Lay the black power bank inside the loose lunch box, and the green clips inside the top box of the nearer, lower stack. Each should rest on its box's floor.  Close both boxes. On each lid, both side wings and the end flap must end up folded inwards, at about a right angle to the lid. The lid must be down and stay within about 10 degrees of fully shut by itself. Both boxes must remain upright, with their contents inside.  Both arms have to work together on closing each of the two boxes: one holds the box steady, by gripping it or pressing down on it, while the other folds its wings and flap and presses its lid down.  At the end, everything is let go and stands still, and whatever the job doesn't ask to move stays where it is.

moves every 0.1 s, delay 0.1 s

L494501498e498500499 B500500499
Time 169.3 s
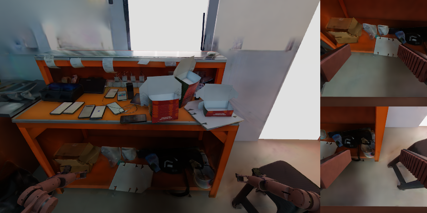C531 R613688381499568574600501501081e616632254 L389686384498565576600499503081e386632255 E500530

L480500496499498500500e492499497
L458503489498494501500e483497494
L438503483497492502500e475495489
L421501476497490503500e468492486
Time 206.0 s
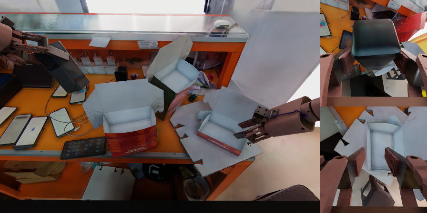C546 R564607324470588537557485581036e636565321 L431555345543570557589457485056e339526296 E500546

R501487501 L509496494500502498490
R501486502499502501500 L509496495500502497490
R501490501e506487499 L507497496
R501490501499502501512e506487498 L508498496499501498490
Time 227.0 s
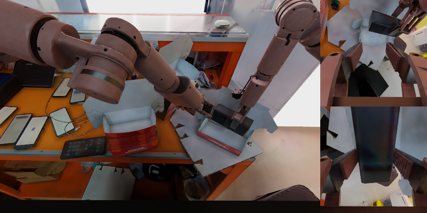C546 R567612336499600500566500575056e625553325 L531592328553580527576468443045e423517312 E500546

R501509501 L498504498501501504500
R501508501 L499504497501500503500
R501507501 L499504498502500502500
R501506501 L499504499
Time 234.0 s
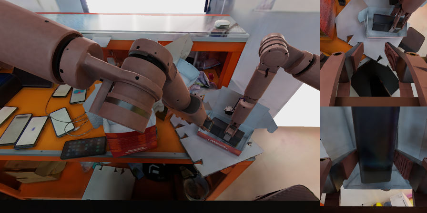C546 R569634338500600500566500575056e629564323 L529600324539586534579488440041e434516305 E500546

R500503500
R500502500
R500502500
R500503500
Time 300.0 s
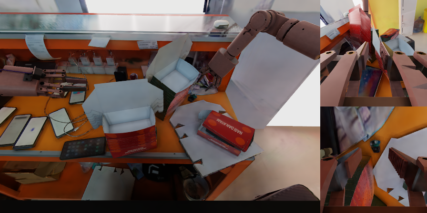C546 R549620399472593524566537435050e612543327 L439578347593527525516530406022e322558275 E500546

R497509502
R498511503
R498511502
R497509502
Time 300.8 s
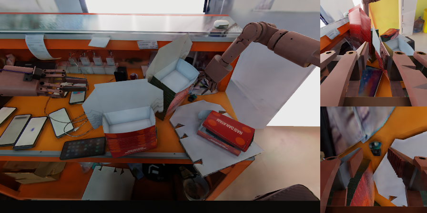C546 R547628401471592525566538435046e608548328 L439578347593527525516530406022e322558275 E500546

R499506501
R499505501
R499504501
R499504501
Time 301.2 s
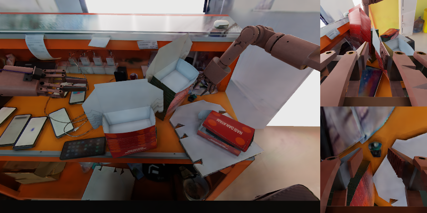C546 R546631401471592525566538435046e607550328 L439578347593527525516530406022e322558275 E500546

R499504501
R499503501
R499503501
R499503501
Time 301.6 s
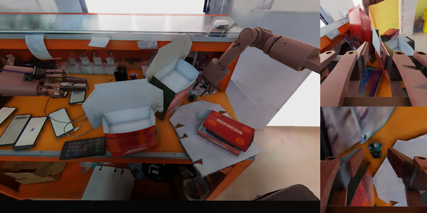C546 R546632402471592525566538435046e606550328 L439578347593527525516530406022e322558275 E500546

R499503500
R499502500
R499502501
R500502501
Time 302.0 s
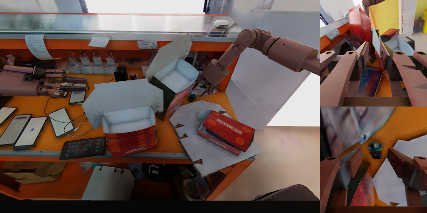C546 R546633402471592525566538435046e605551328 L439578347593527525516530406022e322558275 E500546

R499502500
R499502501
R500502500
R500502500
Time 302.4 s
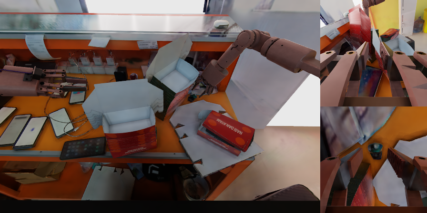C546 R545634402471592525566538435046e604552328 L439578347593527525516530406022e322558275 E500546

R499502501
R499502501
R499502500
R500502500
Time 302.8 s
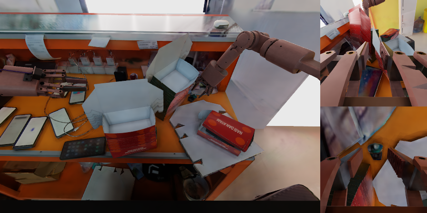C546 R545635403471592525566538435046e604552328 L439578347593527525516530406022e322558275 E500546

hold
hold
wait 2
R499501500
R499502501
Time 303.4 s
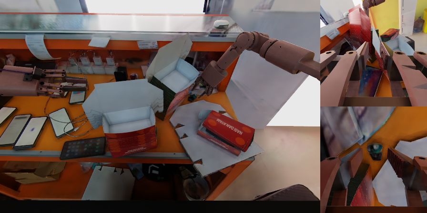C546 R545636403471592525566538435046e603552328 L439578347593527525516530406022e322558275 E500546

R499502501
R499502500
R499502500
R500502501
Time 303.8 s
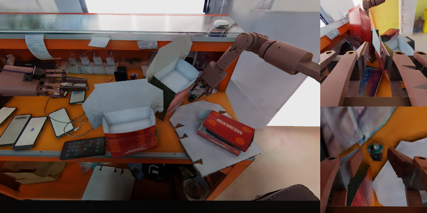C546 R545636403471592525566538435046e603553328 L439578347593527525516530406022e322558275 E500546

R500502501
R499502501
R499502500
R499502500
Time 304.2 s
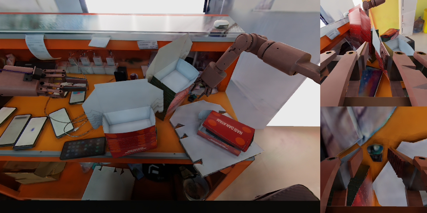C546 R545637403471592525566538435046e602553328 L439578347593527525516530406022e322558275 E500546

R499502501
R499503501
R499503500
hold
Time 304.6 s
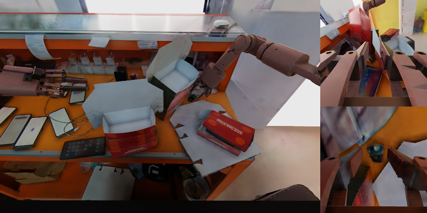C546 R544638404471592525566538435046e601554328 L439578347593527525516530406022e322558275 E500546

R499502501
R499502501
R499502500
R499502501
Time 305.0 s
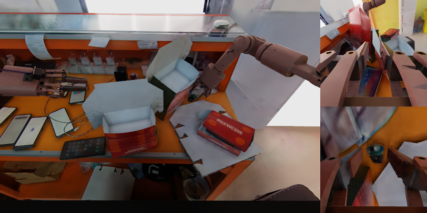C546 R544639404471592525566538435046e600555327 L439578347593527525516530406022e322558275 E500546

R499503501
R499502500
R499502500
R499502500
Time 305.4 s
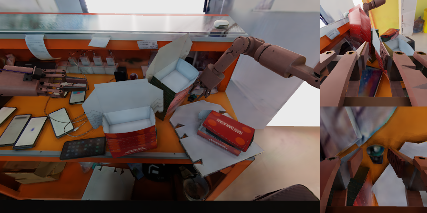C546 R544640404471592525566538435046e599555327 L439578347593527525516530406022e322558275 E500546

R500502500
R500502501
R499502501
R498502500
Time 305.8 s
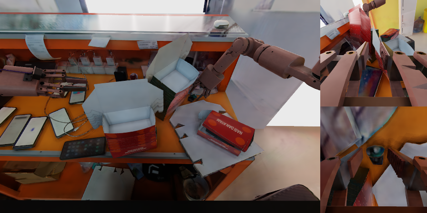C546 R544641404471592525566538435046e598555327 L439578347593527525516530406022e322558275 E500546

R499503500
R500503500
R499502501
R499502501
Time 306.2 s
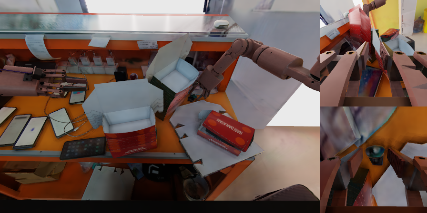C546 R543642405471592525566538435046e597556327 L439578347593527525516530406022e322558275 E500546

R499502500
R499502500
R499502501
R499502501
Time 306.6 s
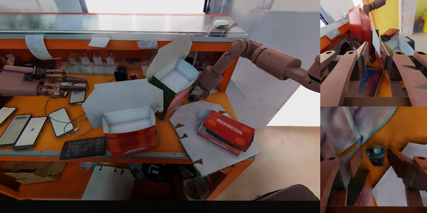C546 R543643405471592525566538435046e596556327 L439578347593527525516530406022e322558275 E500546

R499502500
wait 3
R500499500
R501498499
hold
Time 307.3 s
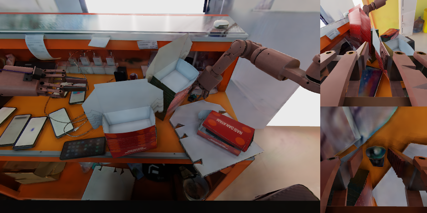C546 R543643405471592525565538435046e595557327 L439578347593527525516530406022e322558275 E500546

R500500500500500500460
R500501500500500500460
R500500500500500500464
R500500500500500500464
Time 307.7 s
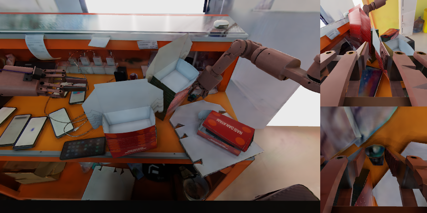C546 R542643405471592525565538435036e596557327 L439578347593527525516530406022e322558275 E500546

R500500500500500500464
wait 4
R502493498
R504486497
R507485497
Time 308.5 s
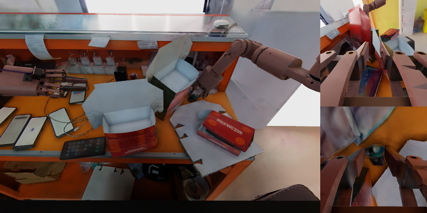C546 R543642404471593524566538435036e598556327 L439578347593527525516530406022e322558275 E500546

R506484496
R503490498
R501497500
hold
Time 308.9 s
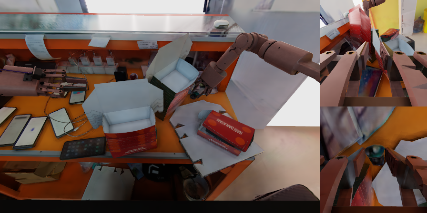C546 R545636403471592524566538435036e603553328 L439578347593527525516530406022e322558275 E500546

hold
hold
R505484497
R510469493
R515460493
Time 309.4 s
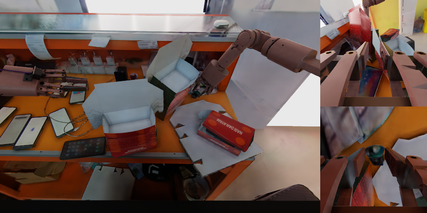C546 R546632401471593524566538435036e606550327 L439578347593527525516530406022e322558275 E500546

R519456493
R520454494
R519454494
R517456490
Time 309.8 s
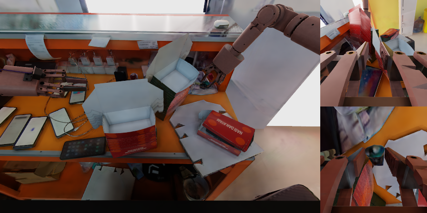C546 R554613398471593524566538435036e616540326 L439578347593527525516530406022e322558275 E500546

R515459486
R511467476501495500490e526490491
R506474466502489500490e529495490
R503485475501492500490
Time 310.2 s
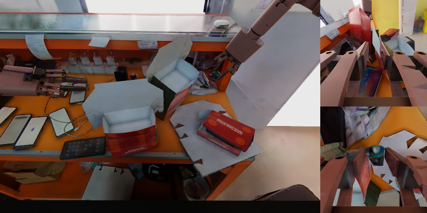C546 R559597388470592523570538439036e625533322 L439578347593527525516530406022e322558275 E500546

R502494485501496500490
R500495488501496500490
R500495488500496500490
R500495487500497500490
